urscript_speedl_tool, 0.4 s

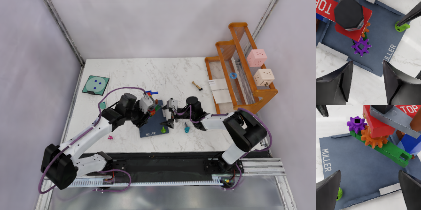R 17 860 428, -96 24 15, 12 -13 98, 85. L -84 819 394, 56 72 40, 58 0 -81, 44. Camera 953, -1 87 50, 100 1 0

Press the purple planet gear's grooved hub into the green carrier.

speedl(in_tool([0.001, 0.012, 0.023, -0.01, 0.01, 0.00]), a=5) # right
rq_move(1) # right
speedl(in_tool([0.000, 0.000, 0.000, 0.00, 0.00, 0.00]), a=5) # left
rq_move(123) # left
